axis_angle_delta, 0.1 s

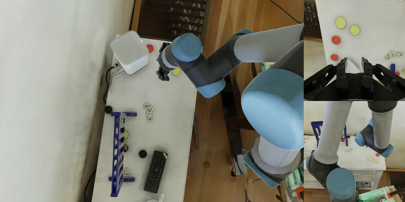R 372 -296 93, 23 -5 -97, 22 98 0, 40. Camera 440 -107 1088, -1 -6 -100, -98 18 0

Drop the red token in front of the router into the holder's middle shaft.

position: -3.8 -5.4 -3.5; rotation: 0.22 0.98 0.01 11.7
